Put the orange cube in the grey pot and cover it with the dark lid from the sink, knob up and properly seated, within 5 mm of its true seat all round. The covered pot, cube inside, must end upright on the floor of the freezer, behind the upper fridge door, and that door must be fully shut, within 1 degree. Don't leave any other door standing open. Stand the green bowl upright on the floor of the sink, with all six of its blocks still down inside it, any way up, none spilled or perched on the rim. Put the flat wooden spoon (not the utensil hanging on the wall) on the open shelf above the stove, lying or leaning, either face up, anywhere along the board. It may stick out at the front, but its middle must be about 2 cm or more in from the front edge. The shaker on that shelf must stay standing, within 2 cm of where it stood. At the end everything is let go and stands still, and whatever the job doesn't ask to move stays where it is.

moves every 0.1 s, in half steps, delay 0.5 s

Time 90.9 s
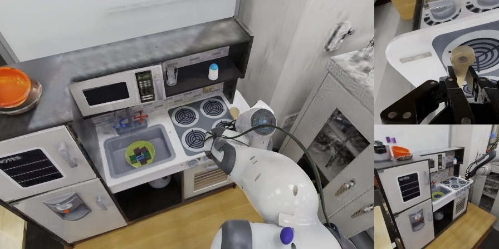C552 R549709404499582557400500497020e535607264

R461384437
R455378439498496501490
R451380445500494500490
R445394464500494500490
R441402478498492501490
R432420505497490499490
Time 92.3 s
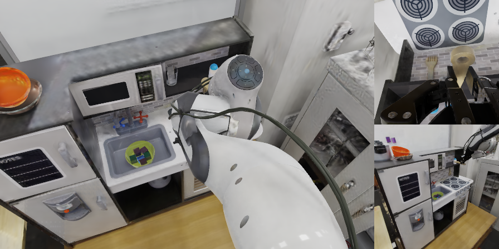C552 R517657396490582557402500483020e524586245

R491518554
R497518527
R500512511
hold
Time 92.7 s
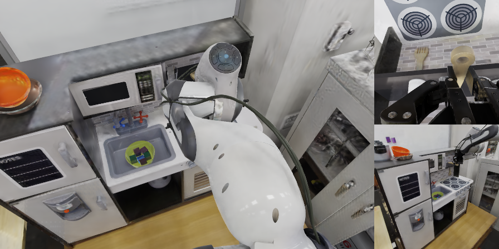C552 R510662414489582556402499482020e522598259

hold
hold
hold
R501498497499500498514
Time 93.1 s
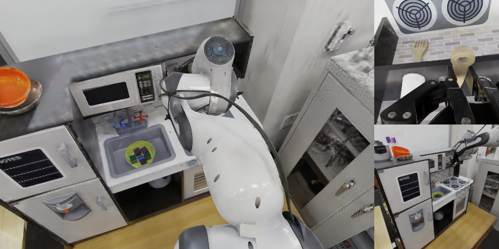C552 R509665421489582556402499482020e521607266

R501498497499500498512
R499498498500500500512
R500500500500500500511
R502484489
R503468478
R509454454
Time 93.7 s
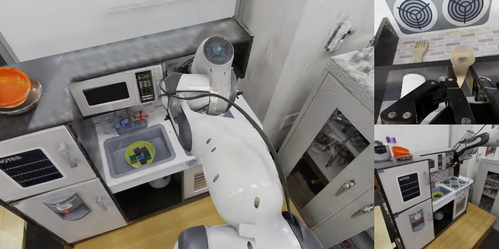C552 R509665421490582556402500482021e521607266

R515454442
R525464426
R528470416
R522482429
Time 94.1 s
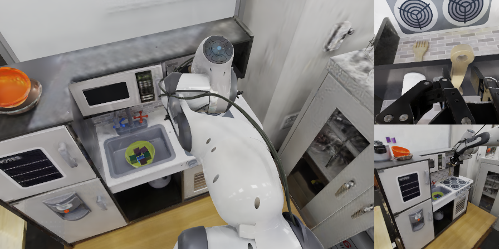C552 R510662419490582556402501482032e522603263

R514488449
R503498480
R501502496
hold
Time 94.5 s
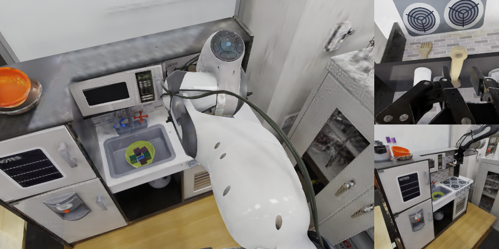C552 R515653405490582556402501482032e523592253

R497498503
hold
hold
hold
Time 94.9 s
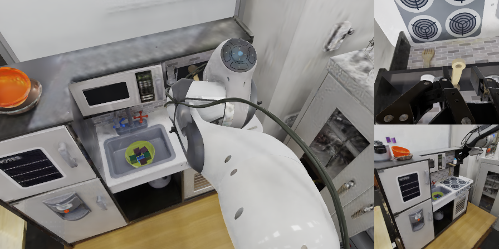C552 R517652398490582556402500482032e524585245

hold
hold
hold
hold
hold
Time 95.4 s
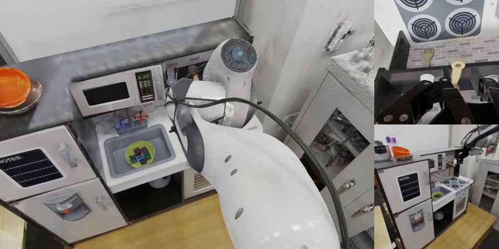C552 R516652398490582556402500482032e524585245

hold
hold
hold
hold
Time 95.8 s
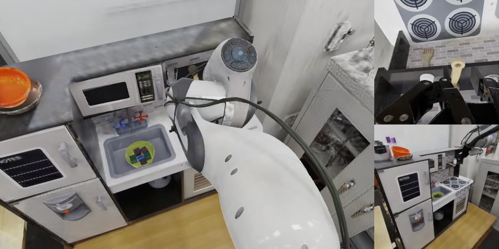C552 R516652399490582556402500482032e524585245

hold
hold
hold
hold
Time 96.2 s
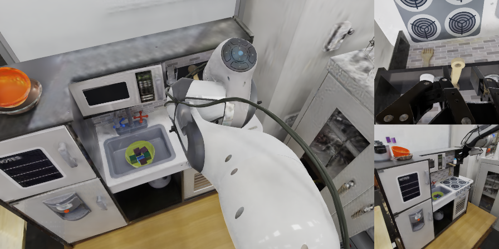C552 R516652399490582556402500482032e524585245

hold
hold
hold
hold
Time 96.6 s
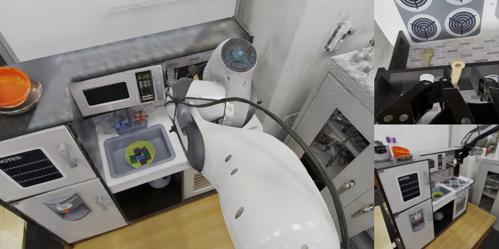C552 R516652399490582556402500482032e524585245

done
